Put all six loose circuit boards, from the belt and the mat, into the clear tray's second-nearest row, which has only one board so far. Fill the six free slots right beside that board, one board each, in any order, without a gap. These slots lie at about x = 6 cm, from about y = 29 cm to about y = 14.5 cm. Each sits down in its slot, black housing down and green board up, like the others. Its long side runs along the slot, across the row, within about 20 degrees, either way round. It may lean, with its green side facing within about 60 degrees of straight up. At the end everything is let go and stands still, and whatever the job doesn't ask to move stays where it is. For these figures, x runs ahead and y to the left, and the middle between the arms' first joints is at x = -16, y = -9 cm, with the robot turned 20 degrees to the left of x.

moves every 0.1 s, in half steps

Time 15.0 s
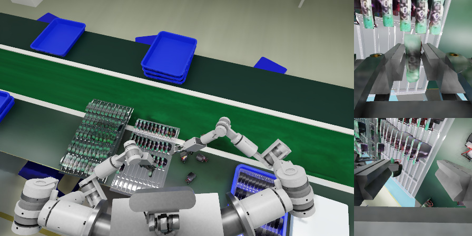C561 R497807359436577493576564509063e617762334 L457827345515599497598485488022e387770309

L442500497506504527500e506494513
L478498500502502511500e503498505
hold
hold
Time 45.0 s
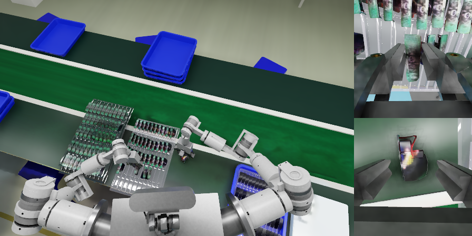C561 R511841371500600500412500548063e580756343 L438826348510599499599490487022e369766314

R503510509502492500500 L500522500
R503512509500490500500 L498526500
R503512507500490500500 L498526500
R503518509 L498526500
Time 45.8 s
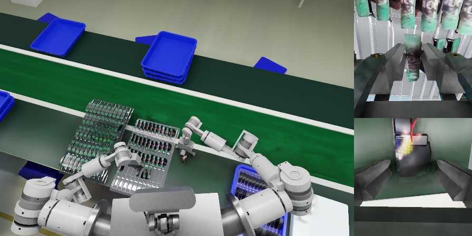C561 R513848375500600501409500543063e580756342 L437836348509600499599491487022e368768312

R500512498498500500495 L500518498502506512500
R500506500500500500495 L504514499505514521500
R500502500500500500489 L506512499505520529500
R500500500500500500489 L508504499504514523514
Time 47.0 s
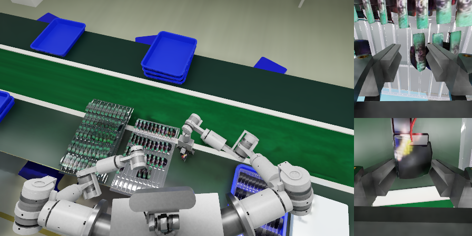C561 R513841375501600500410500543046e580756342 L439832348487599504596513475037e383765319

R500498500500596500500 L502496500
R500500498500606500500
R501500496500606500500
R500502498500608500500
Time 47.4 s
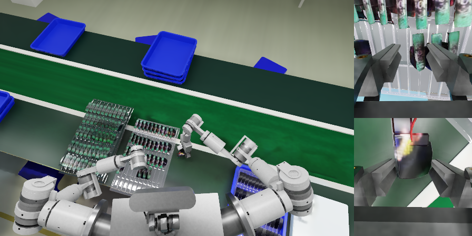C561 R513840375500600500476500597046e576759336 L439831348487599504596513475038e383765319

R498502498500606500500 Le494494509
R500500498500606500500 Le494494509
R500500498500608500500
R500502498500560500500
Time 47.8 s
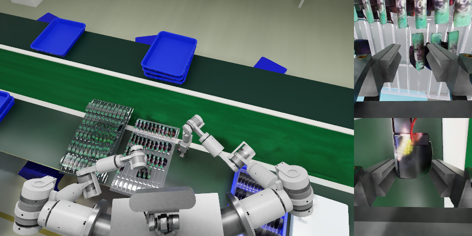C561 R513841375500600501549499587046e572762330 L440831347487599503596513475038e383764320

R498502498500510500500
hold
hold
L516502499497498493500e498502498
L560502494492496474500e500510486
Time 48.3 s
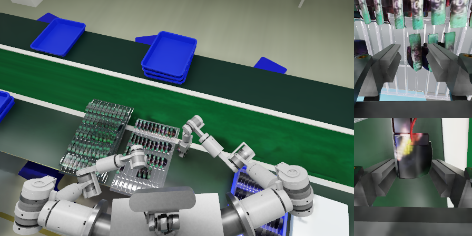C561 R513841375500600501551499586046e572762330 L443831348492600502597508475038e383765319

L611494490485492453500e501518468
L648478498482486434500e505526454
L663454522486478423500e505528444
L650432549490470421500e506530440
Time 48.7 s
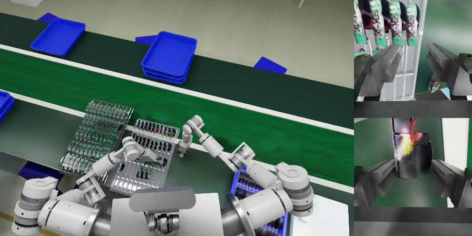C561 R513841375500600501551499586046e572762329 L473824351541591495590459488038e384770310

L618418574494466426500e508526438
L577418587498466435500e509522443
L539434581502470452500e508518453
L515462555501478472500e505510470
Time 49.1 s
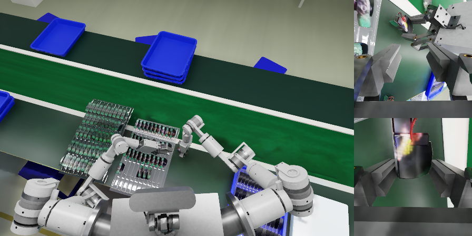C561 R513841375500600501551499586046e572762329 L487810366573568506568427504038e385774300

L505486521500492490500e502504488
hold
hold
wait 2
R497490493494512509500
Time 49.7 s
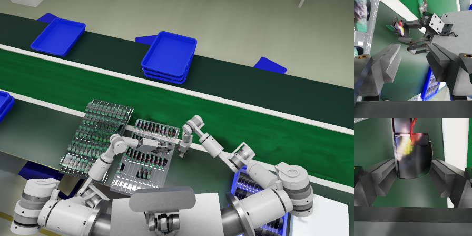C561 R513841375500600501551499586046e572762329 L488808368576565509564424507038e385774298

R494478487489524516500
R498486489492518511500
R496486489492518513500
R492480487489524516500
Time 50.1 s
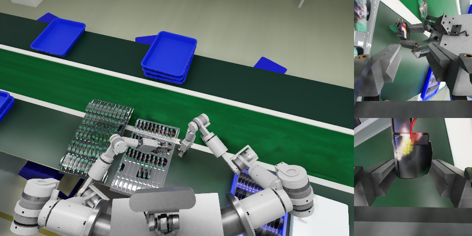C561 R511837373490599495562511578046e575764328 L488808368576565509564424507038e385774298

R497486491492518511500
R495486491492518513500
R492480487489524516500
R496486489492518513500
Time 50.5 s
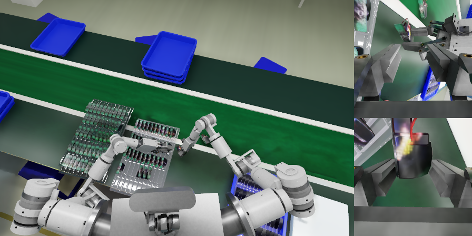C561 R510833371478597491572523565046e578766325 L488808368576565509564424507038e385774298

R493486491492516513500e517508493
R490480488489522516500e518510487
R493484491492518511500
R492486489492518511500
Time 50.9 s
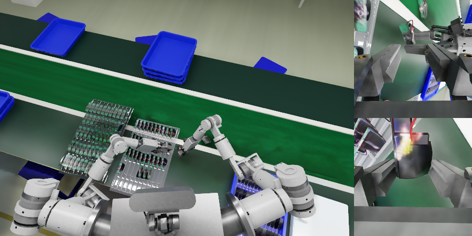C561 R508829368467594489578534552046e581768321 L488808368576565509564424507038e386774298

R486480488489522516500
R490486488492518513500
R490486488492518513500
R486482488490522515500
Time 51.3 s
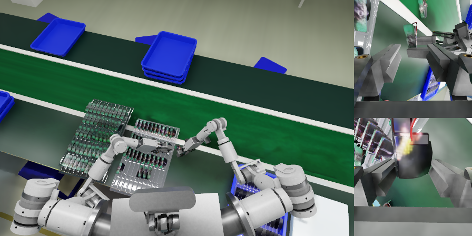C561 R506826366455589488581546538046e583771316 L488808368576565509564424507038e386774298

R489484490490518513500
R488484488492518513500
R484482487492522515500
R486484488492518513500
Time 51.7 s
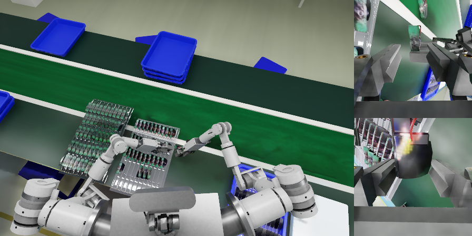C561 R503822364445583490580555523046e583773309 L488808368576565509564424507038e386774298

R488484488492518513500e512510474
R484482487490522515500e515512468
R487484490492518513500
R495492495495508507500
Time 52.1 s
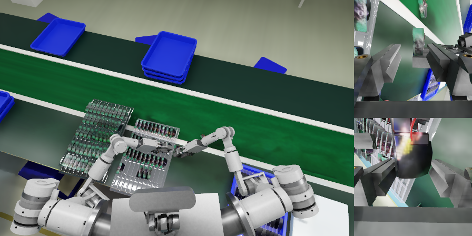C561 R500819362437578493577563510046e585775303 L488808368576565509564424507038e386774298

hold
hold
hold
hold
R490498496
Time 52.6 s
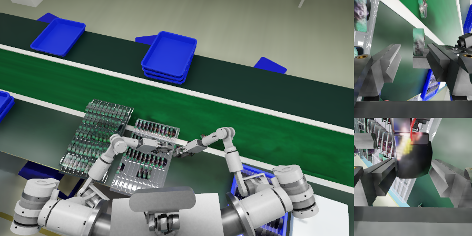C561 R500819361436577493576564509046e585775303 L488808368576565509564424507038e386774298

R483494495
R481494495
R482494497
R482494497
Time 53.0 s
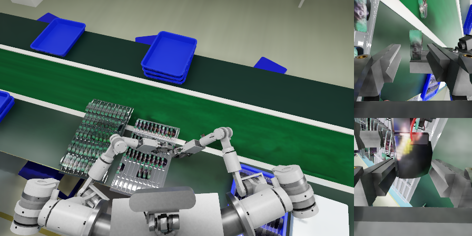C561 R496818361436577492576564509046e583775303 L488808368576565509564424507038e386774298

R485496495e509500508
R487496496e515500510
R496498499
R490492500
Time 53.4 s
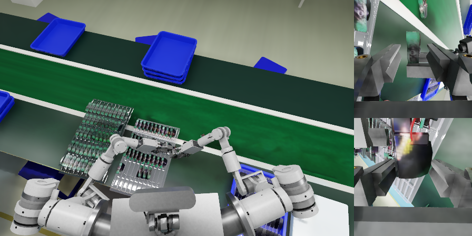C561 R494817360436577492576564509046e583774304 L488808368576565509564424507038e386774298

R482484499
R478480498
R478482498
R488490498e504498511
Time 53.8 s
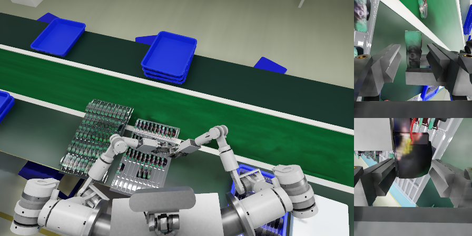C561 R490814359436577492576564508046e581774306 L488808368576565509564424507038e386774298

R496496499e511500508
hold
hold
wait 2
L500500500500500500495
